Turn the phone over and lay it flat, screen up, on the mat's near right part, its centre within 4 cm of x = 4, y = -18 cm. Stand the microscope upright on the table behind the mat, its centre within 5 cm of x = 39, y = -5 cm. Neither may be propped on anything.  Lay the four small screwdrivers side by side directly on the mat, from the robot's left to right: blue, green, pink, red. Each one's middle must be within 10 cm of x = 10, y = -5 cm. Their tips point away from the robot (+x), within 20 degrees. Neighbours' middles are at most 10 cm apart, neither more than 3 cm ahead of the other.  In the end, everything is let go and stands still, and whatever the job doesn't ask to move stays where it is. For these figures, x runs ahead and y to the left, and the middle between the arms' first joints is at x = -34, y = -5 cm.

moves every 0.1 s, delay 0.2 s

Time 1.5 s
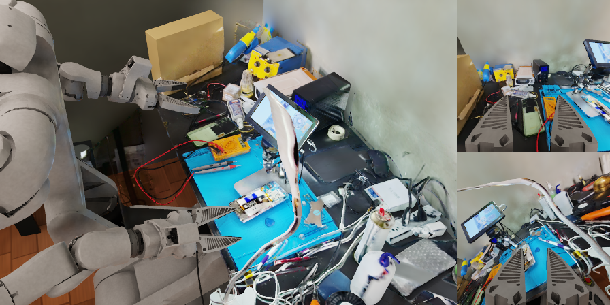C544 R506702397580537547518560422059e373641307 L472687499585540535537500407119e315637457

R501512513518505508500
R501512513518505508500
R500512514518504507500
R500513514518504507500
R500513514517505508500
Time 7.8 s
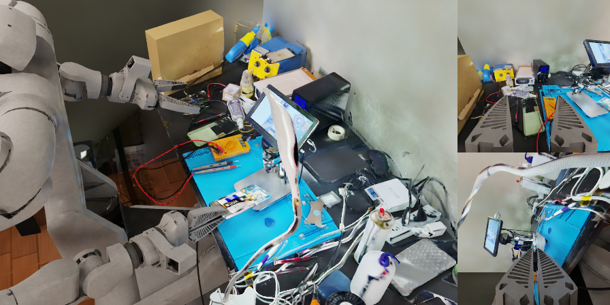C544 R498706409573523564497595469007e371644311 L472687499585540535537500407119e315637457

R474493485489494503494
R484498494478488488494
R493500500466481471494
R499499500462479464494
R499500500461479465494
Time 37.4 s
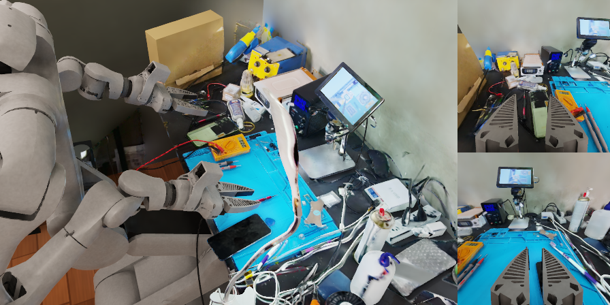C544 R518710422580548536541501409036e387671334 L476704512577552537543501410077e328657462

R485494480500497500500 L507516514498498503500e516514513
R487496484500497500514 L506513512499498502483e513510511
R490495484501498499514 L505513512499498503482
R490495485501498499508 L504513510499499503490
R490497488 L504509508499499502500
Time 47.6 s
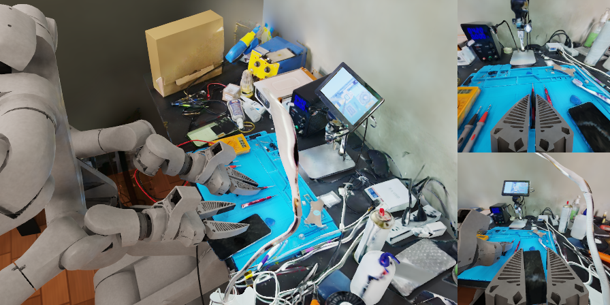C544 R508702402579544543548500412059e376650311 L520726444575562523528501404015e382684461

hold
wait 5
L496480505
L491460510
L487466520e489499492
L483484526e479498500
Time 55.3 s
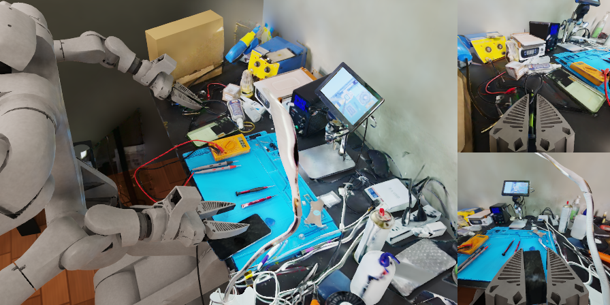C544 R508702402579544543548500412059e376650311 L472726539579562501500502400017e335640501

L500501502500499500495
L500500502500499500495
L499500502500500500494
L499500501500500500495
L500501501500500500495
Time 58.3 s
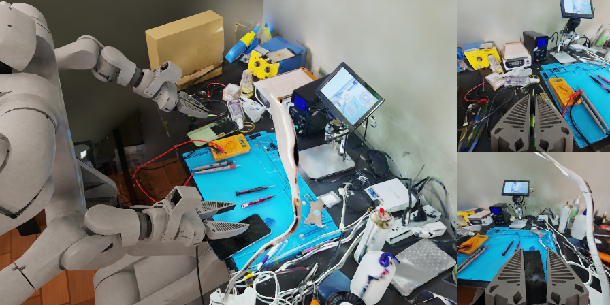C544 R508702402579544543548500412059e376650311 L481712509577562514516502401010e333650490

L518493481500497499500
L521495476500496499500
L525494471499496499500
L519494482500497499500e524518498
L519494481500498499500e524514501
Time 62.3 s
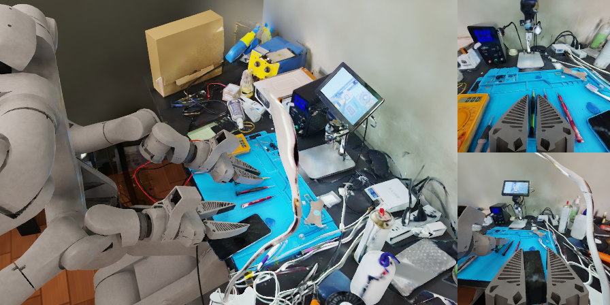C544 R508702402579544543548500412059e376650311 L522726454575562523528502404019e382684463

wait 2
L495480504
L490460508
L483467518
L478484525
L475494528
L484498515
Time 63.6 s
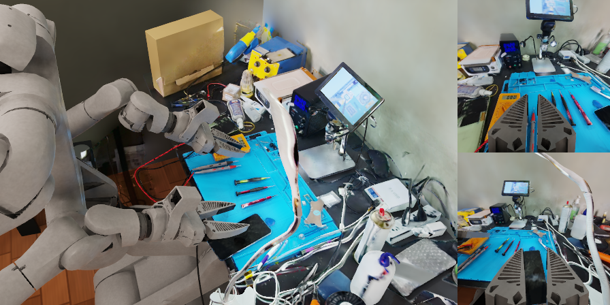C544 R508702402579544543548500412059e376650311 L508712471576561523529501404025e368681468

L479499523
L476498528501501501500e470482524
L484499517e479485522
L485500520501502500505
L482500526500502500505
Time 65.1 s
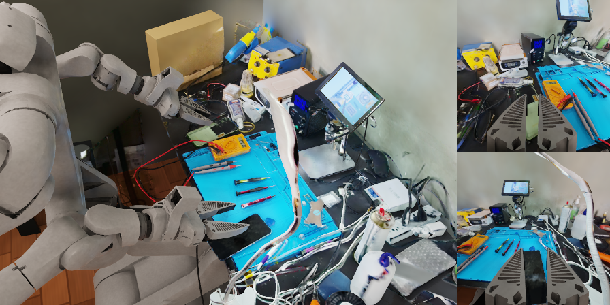C544 R508702402579544543548500412059e376650311 L482711505578561516519502402029e333652488

L485505521500502500500
L482503528500503500500
L478504534501503500500
L485504522
L486506523501502501500
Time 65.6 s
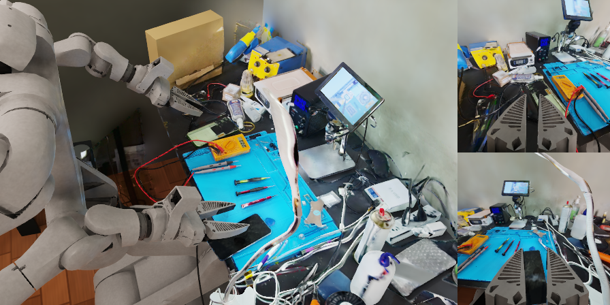C544 R508702402579544543548500412059e376650311 L473712518578561511513501401029e327641490

L483506529500503501500
L481506533501503500500
L486505523
L490506519501502500515
L492507518500502500515
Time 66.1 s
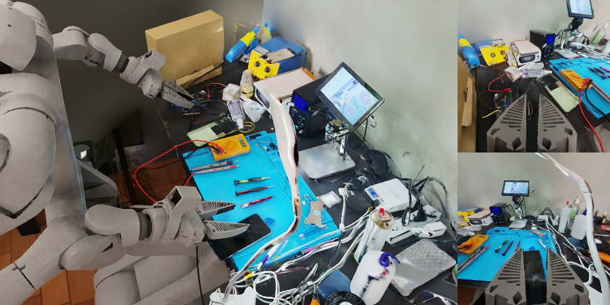C544 R508702402579544543548500412059e376650311 L466714529579561507508501400029e324635491

L492507519501501500509
L494506516
L496504513501501500500
L497503511
L498502510
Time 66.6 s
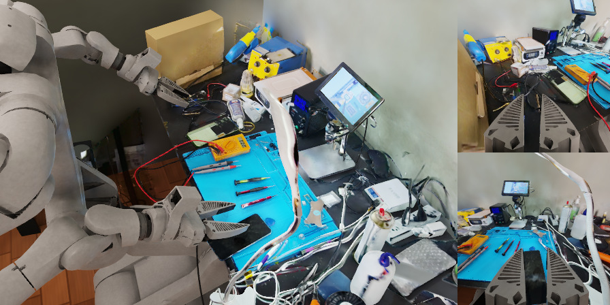C544 R508702402579544543548500412059e376650311 L461718536579562505506501400043e325634493

L498501509
L498501508
L498501508
L498501508501501500500
L499501507
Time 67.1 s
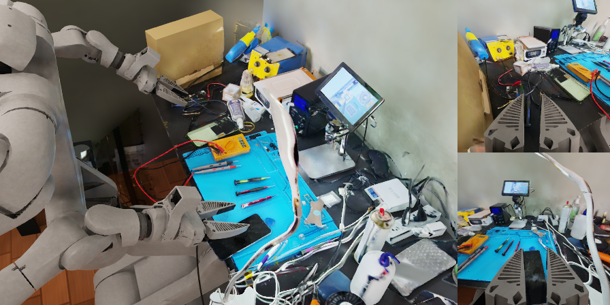C544 R508702402579544543548500412059e376650311 L460719539579562504505501400043e325634494

L500500505
L501499503
L500499502
L500500502
L500500502
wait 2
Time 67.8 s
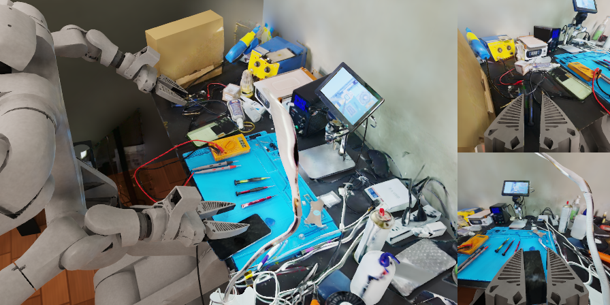C544 R508702402579544543548500412059e376650311 L459720541579562504504502400043e326634495

hold
L502502501500500500495
L504503501500499500495
L505504500500499500492
L504504501500499500492
L504505501500499500492
L503505502500499501495
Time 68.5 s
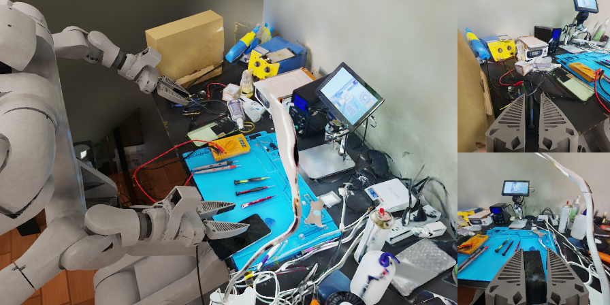C544 R508702402579544543548500412059e376650311 L461720541579561505505502400034e326635495

L502504501
L501505501
L500507501
L500507501
L501506501
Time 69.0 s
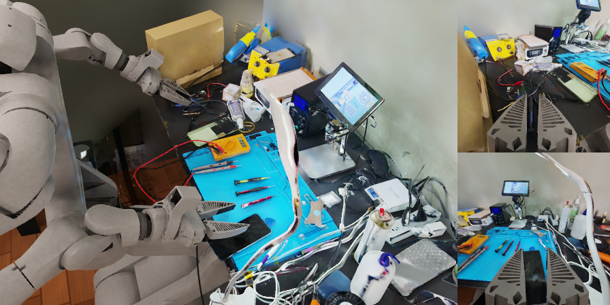C544 R508702402579544543548500412059e376650311 L462722541579562505505502400027e328636496

L501506501
L500505501
L500505501
L500506501
L500506502
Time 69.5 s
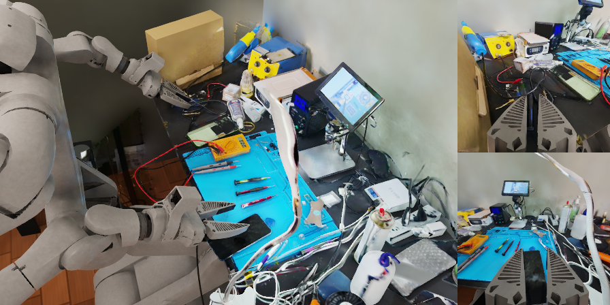C544 R508702402579544543548500412059e376650311 L462725541578562505505501400027e328637496

L500503502
hold
L500501500500499500495
L500501500500499500495
L500501499500500500492
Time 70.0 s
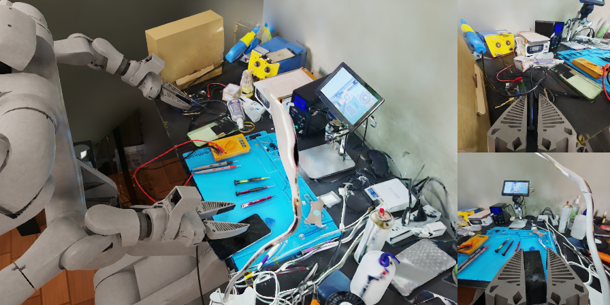C544 R508702402579544543548500412059e376650311 L462727542579562505505502400026e329638496

L500500499500500500492
L500500500500500500492
L500500500500500500494
L500500500500500500495
L500500500500500500495
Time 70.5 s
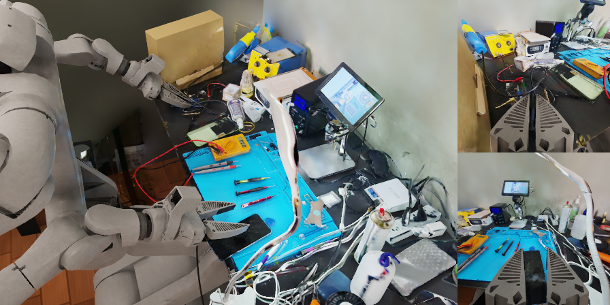C544 R508702402579544543548500412059e376650311 L463727542579562506506502400013e329638496

L500500500500500500495
L500500500500500500506
hold
hold
hold
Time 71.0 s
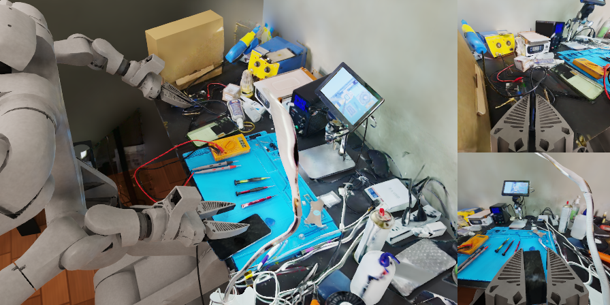C544 R508702402579544543548500412059e376650311 L463727542579562506506502400012e328638496

L489492499
L479484499
L471484494
L469487488
L491481475499497500500
L513474465499495500500
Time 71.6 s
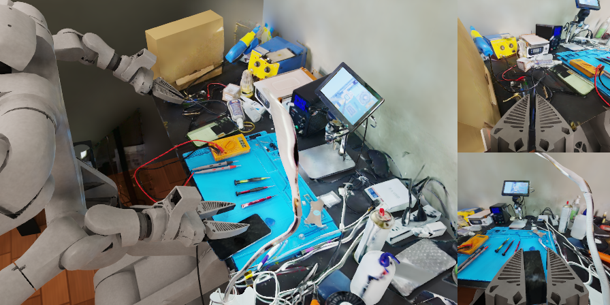C544 R508702402579544543548500412059e376650311 L455721541578562506506503400012e324634492

L524481464499496500500
L524492469499496500500
L526495471499496500500
L517495483
L517495483500498499500
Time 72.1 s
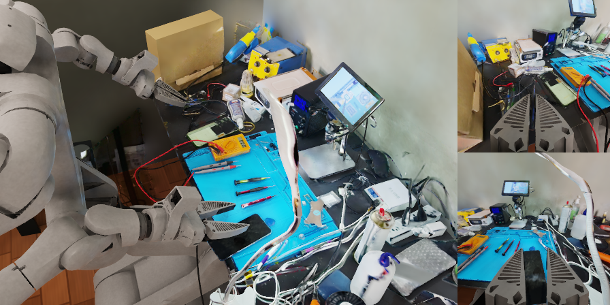C544 R508702402579544543548500412059e376650311 L461714527578562511513502401012e321634486

L521497478500496500500
L527495472500496499500
L519495483
L518494484500497499500
L522496478500496500500
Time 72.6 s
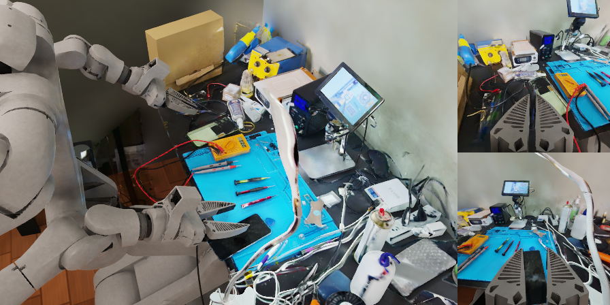C544 R508702402579544543548500412059e376650311 L471713516577562516518502402012e325643486

L528494472499496500500
L519494484
L519493485500498499500
L522496479500496499500
L528494474500496499500
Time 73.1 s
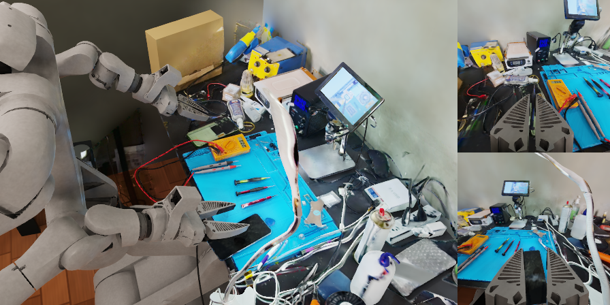C544 R508702402579544543548500412059e376650311 L481712507576562520524502403012e334654486

L519493486
L519493485500498499500
L522497477500497499500e531522497
L527495473500496499500e538525495
L517496486
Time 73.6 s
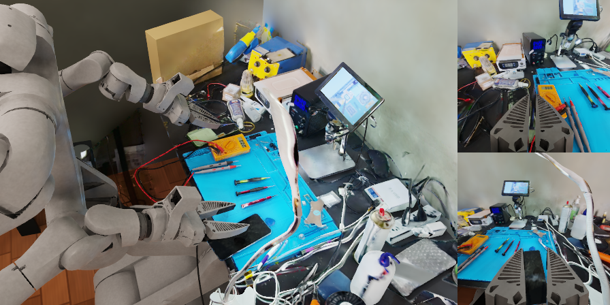C544 R508702402579544543548500412059e376650311 L491711496575562524529502404012e346667483

L516497485
L518501476500498500500
L522501472
L515499485
L513501485500498500500
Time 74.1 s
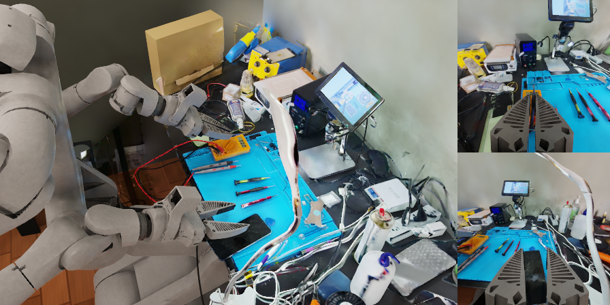C544 R508702402579544543548500412059e376650311 L500711484574562527532502405012e360676479

L514504476
L518504469
L513501483
L512506484e509505481
L513511481e508505478
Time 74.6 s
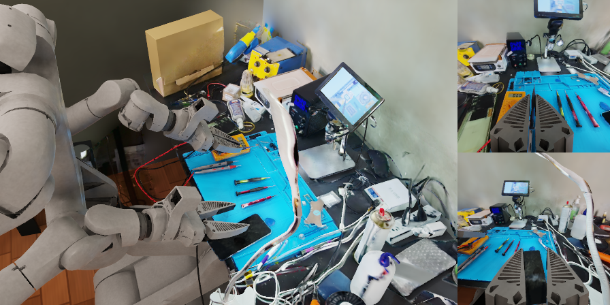C544 R508702402579544543548500412059e376650311 L507713472573562527534502406012e371681472

L513514474
L508509484
L505510493
L503513497e495500490
L502514497e494500488
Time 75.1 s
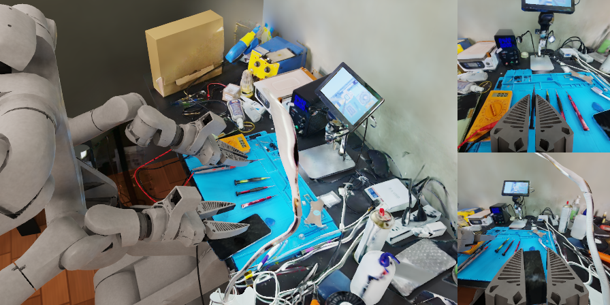C544 R508702402579544543548500412059e376650311 L512717463573562528534502406012e375683466

L500513494
L500510495
L500508497
L500507498
L500507498e496500492
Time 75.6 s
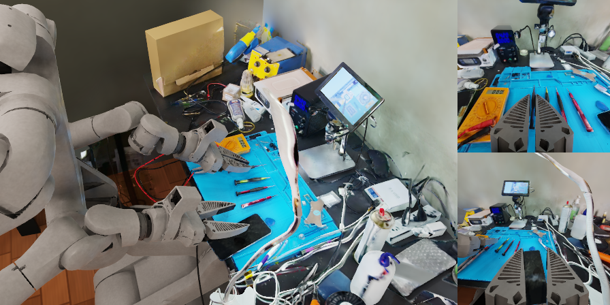C544 R508702402579544543548500412059e376650311 L513722462574562528535502406012e374683463

L500507498e496500491
L500508496
L500505498
L500502499500499500514
L500501499500499499508
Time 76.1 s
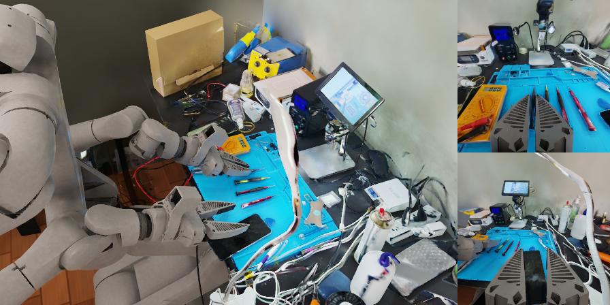C544 R508702402579544543548500412059e376650311 L514725462573562528534502406012e373683461

hold
hold
hold
hold
hold
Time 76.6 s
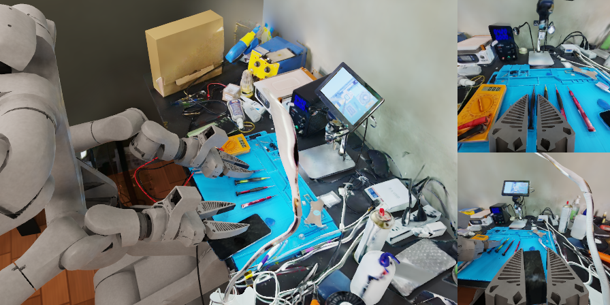C544 R508702402579544543548500412059e376650311 L514726461574561529535502406021e372683461

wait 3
L496482501
L492464503
L480463508500503499512
L471471512500506498512
L466481513501507498522
L468487510501506498516
L473490507500505498509
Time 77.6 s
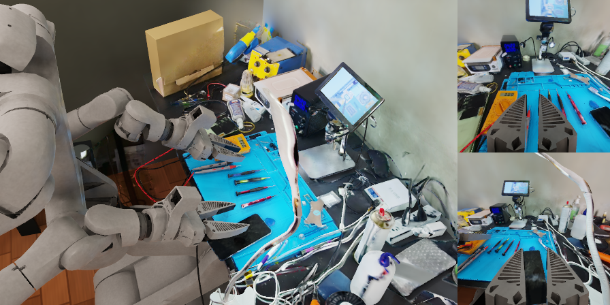C544 R508702402579544543548500412059e376650311 L506711466576559526532502405033e366681464

L484494502500503499500
L487495501500503499515
L487494503500503499515
L487494503500502499510
L489496500499502499500
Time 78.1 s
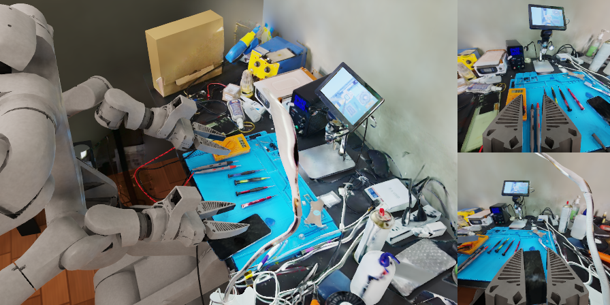C544 R508702402579544543548500412059e376650311 L496707470580556523526502403054e351674472

L492496500
L493497500499502500500
L495497500e491491510
L495497500500502499500e491490510
L495496501
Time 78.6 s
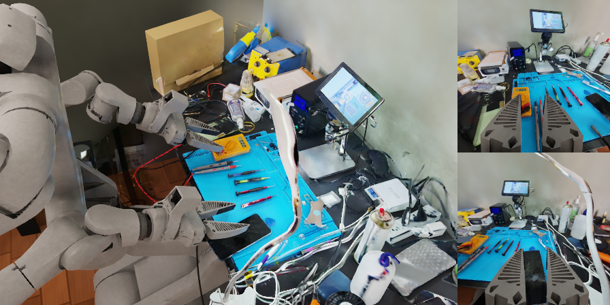C544 R508702402579544543548500412059e376650311 L492705472581556520523502403059e344668475

L494497501
L496497501
L499498500
hold
hold
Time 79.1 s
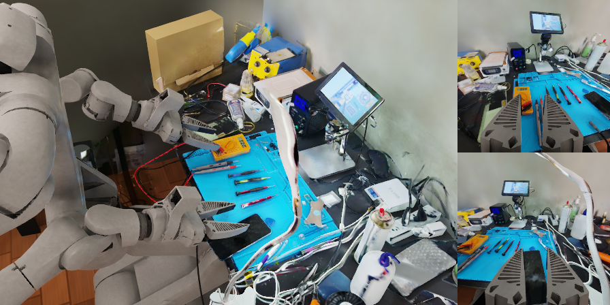C544 R508702402579544543548500412059e376650311 L489704472581555520522502403059e340665477

hold
hold
hold
hold
hold
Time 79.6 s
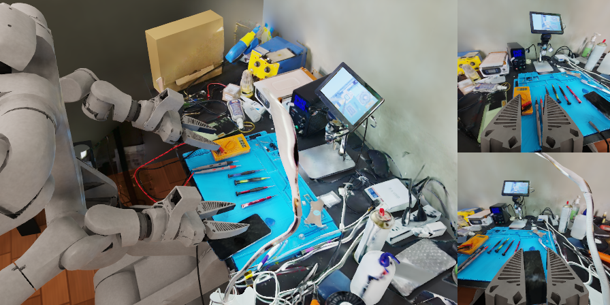C544 R508702402579544543548500412059e376650311 L489704472581555519522502402059e340665477

hold
hold
hold
hold
hold
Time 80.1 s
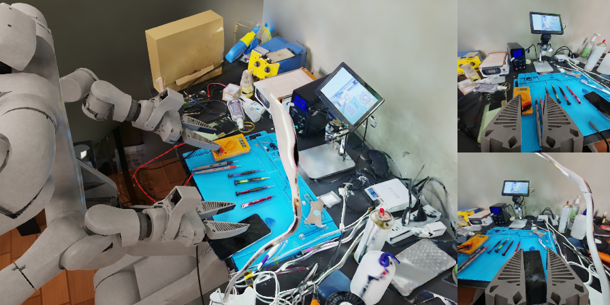C544 R508702402579544543548500412059e376650311 L489704472581555519522502402059e340665477

hold
hold
hold
hold
hold
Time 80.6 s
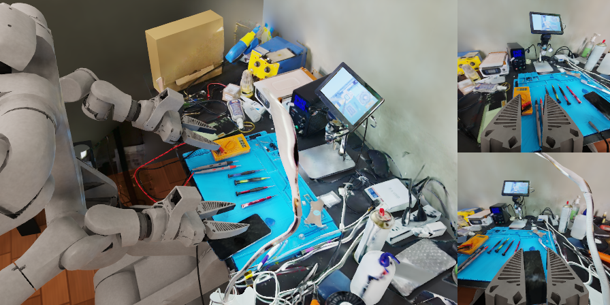C544 R508702402579544543548500412059e376650311 L489704472581555519522502402059e340665477

done
